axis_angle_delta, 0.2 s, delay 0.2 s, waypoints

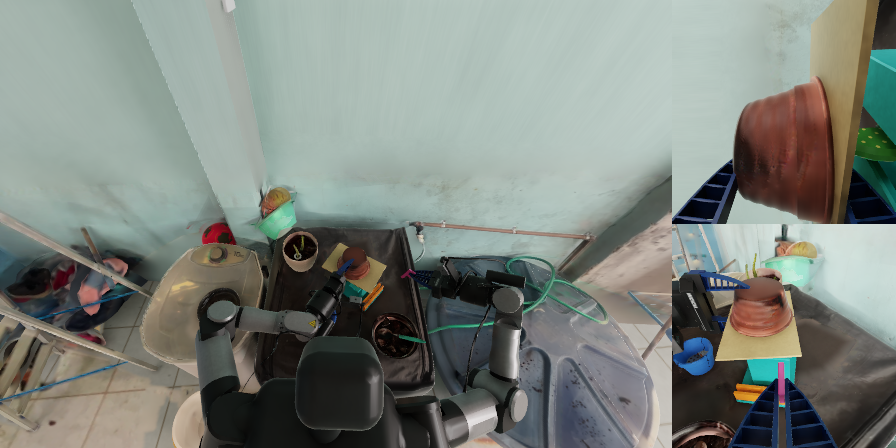R 442 -292 249, 50 78 -38, 84 -54 0, 5. L 501 -71 202, 85 -53 0, 0 1 -100, 68. Camera -51 -15 1063, 67 0 -75, 2 -100 1

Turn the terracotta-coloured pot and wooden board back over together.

right position: 0.0 -0.1 -0.1; rotation: 0.53 0.69 -0.49 0.5; gripper: 0.0
left position: 0.0 -0.1 7.3; rotation: -0.90 0.42 -0.07 8.3; gripper: 2.7
